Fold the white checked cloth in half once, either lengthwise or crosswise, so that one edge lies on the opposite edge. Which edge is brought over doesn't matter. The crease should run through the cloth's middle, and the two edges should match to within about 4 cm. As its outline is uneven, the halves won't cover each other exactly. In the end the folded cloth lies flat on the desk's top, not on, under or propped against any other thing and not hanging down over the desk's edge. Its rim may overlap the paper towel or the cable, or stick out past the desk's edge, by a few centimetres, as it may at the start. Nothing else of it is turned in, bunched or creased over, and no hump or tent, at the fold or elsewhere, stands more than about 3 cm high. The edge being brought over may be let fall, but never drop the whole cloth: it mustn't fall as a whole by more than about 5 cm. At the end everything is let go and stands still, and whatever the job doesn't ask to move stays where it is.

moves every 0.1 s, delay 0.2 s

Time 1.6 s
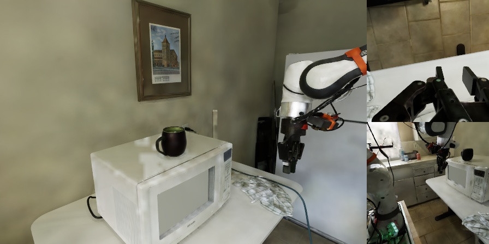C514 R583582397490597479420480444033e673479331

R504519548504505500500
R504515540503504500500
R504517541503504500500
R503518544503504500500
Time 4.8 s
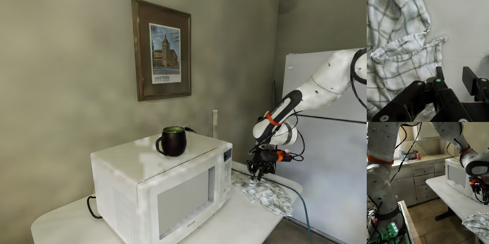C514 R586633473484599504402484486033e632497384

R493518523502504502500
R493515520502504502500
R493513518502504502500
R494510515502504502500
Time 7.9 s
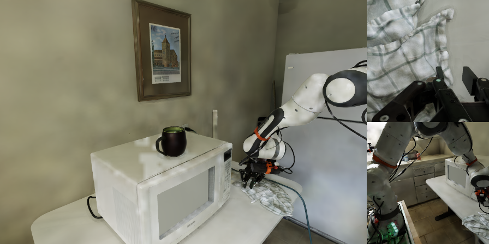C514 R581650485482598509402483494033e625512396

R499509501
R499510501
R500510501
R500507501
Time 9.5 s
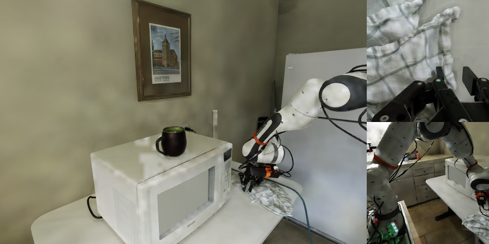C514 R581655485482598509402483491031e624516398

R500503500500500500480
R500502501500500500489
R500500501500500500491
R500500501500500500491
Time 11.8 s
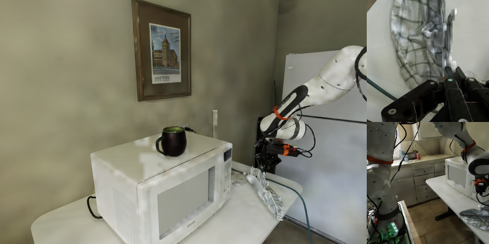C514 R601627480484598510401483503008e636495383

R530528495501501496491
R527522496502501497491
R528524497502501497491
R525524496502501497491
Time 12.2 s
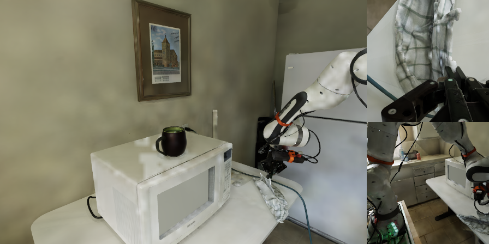C514 R607635479486599509401486503008e636497385

R523524496501501497491
R517517496
R512516497
R508514497
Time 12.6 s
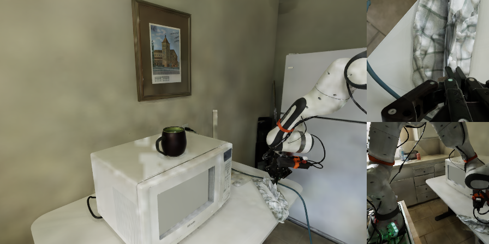C514 R615642479489599509401489504008e636499388

R508516497
R509519497
R509521496
R510524496
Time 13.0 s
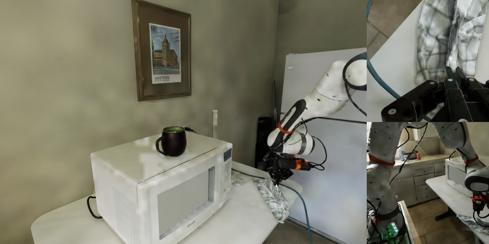C514 R616643479489599510401488504008e636500389

R511527495
R512529495501500497491
R512531495501500497491
R512531494501501496491
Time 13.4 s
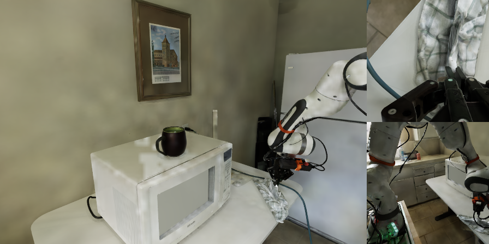C514 R616643479487599510401487503008e637500390

R512530493500501496491
R512530493500501496491
R512530493500501496491
R512530493500501496491
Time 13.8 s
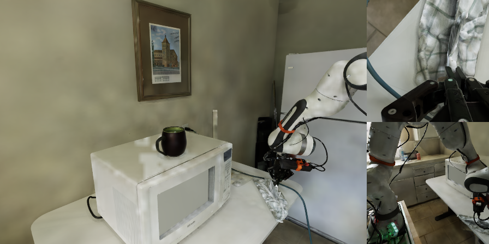C514 R616644480486598511401486503008e638500390

R511530493500501496491
R511530493500501496491
R511530493499501496491
R513519494500501501491
R514508496500500506491
R520512496500500506491
R524515495500500504491
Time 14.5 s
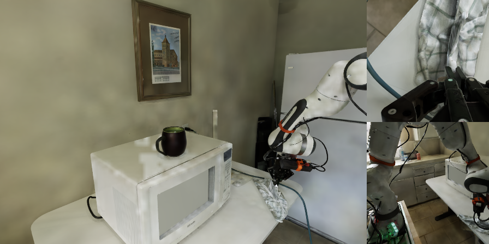C514 R616644480485598511401484503008e639500391

R521516493
R512517492500500497491
R505515493500501494491
R500510495501501494491
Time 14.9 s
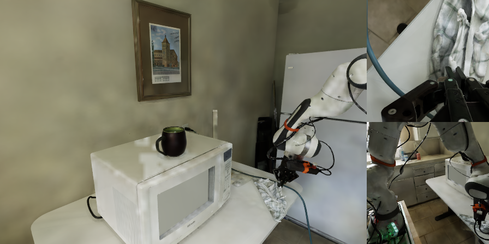C514 R622647480479597510402479503008e643501393

R498507496501501493491
R498504498501502492491
R497503499501502492491
R496503500501503492491
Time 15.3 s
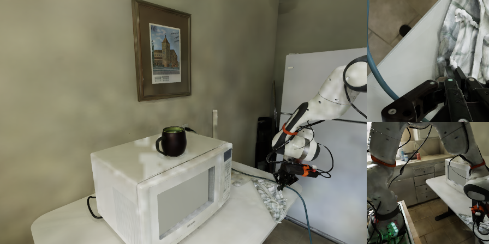C514 R621650478482598510402482501008e641503394

R497504500501503493491
R500503501501503494491
R503502502501503495491
R505500503501503496491
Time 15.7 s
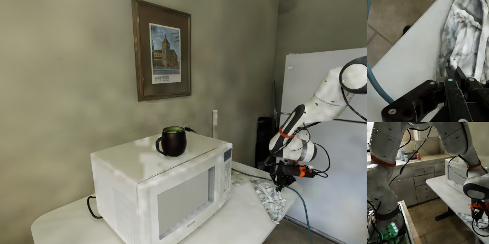C514 R619651477486599509401486502008e638503394

R506499503501503496491
R506499503501502497491
R505499502501502497491
R504499502501502497491
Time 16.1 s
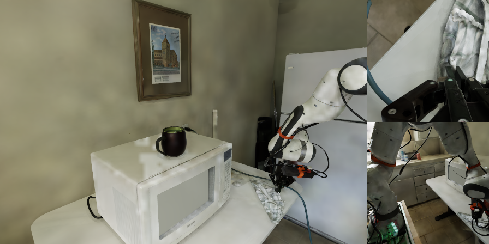C514 R619652478487599510401487502008e637504394

R502500501501502498491
hold
hold
R501500499
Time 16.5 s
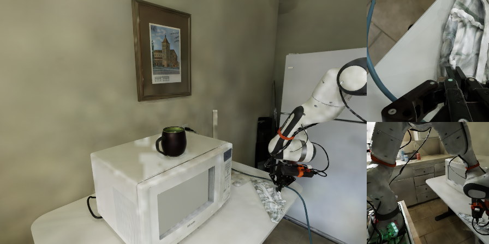C514 R620651478490599510401490503008e636504394

R502500499
R501499499
R501499498
hold
hold
R501499498
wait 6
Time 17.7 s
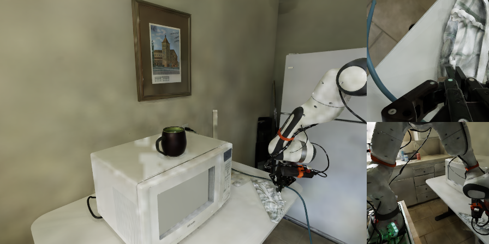C514 R620652478491599511401490504008e636504394

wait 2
R499497500500500500540
R499497500500500500540
R500491500500500500540
R500487499500500500540
R499473496499500500540
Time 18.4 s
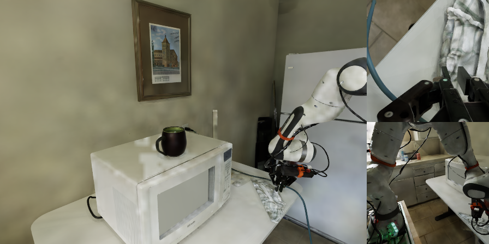C514 R620651478490599511401490504023e636503393

R498461492499500500540
R494446483498501500540
R491436474498501501533
R488431464498501501525
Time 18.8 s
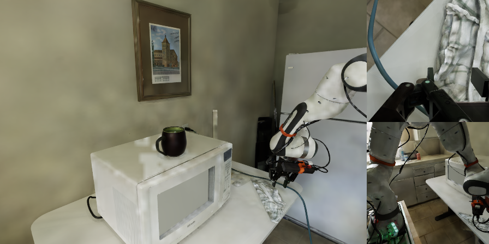C514 R620644479491599512400490503059e637499389

R487430456498501501516
R487433450498501501507
R487437446498502501500
R487440443498502501500
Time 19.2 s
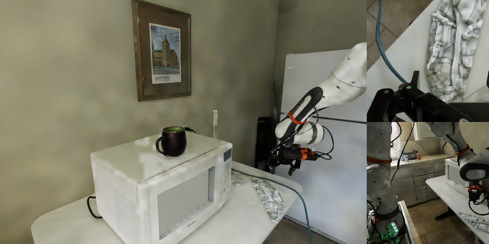C514 R617625473491599513400491502088e643489375

R486442441498502501500
R491459456498502502500
R495475472498502502500
R499490486
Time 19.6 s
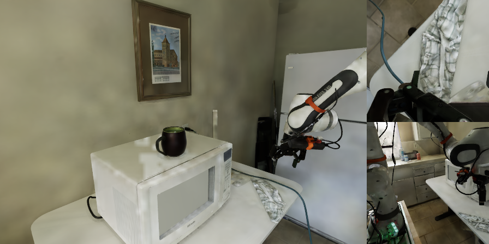C514 R613608458491599512400491502088e654481359

R500499495
R500502499
hold
R499500502
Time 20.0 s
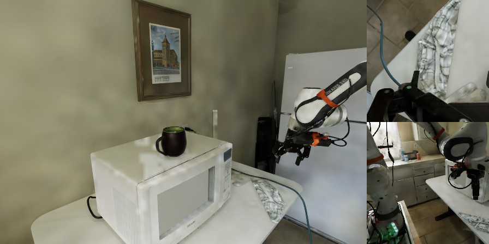C514 R612604453489599512401489503088e661479352

R498500503
R498499504
R498499504
R499500504
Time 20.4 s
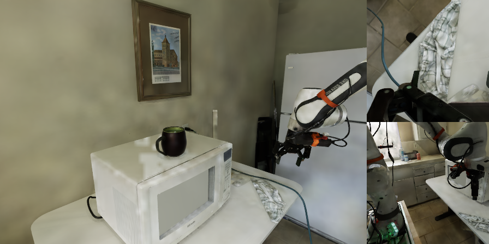C514 R612604452490599511401489504088e661479352

R500500503
R500501502
hold
hold
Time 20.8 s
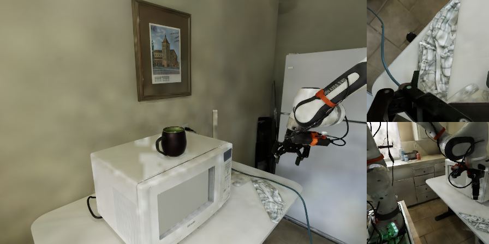C514 R612604453490599511401490504088e660479353

hold
hold
hold
hold
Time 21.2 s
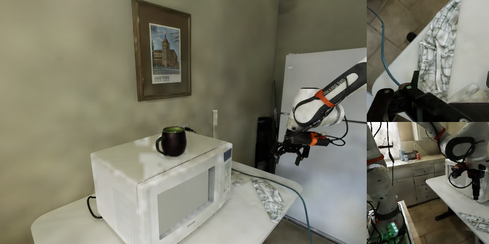C514 R612604453490599511401490504088e660479353

hold
hold
hold
hold
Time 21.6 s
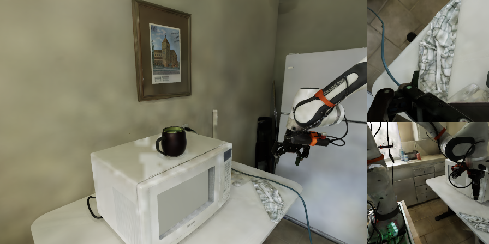C514 R612604453490599511401490504088e660479353

hold
hold
hold
hold
